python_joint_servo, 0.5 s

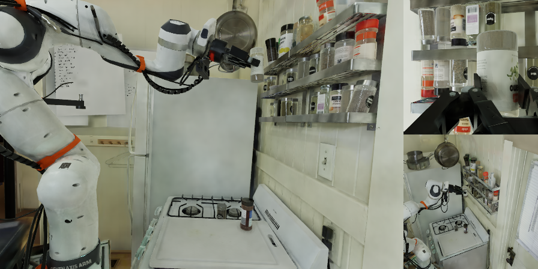R joints -3 -35 7 -121 -54 135 64, 524 -53 665, 75 -56 -35, 61 80 1, 38. Camera 76 -599 473, 43 90 -8, 90 -43 5
arm.servo_j([-0.059, -0.605, 0.123, -2.118, -0.934, 2.352, 1.114])
arm.gripper.move(0.038)

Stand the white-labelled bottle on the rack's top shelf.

arm.servo_j([0.045, -0.314, -0.042, -1.574, -0.664, 2.295, 0.662])
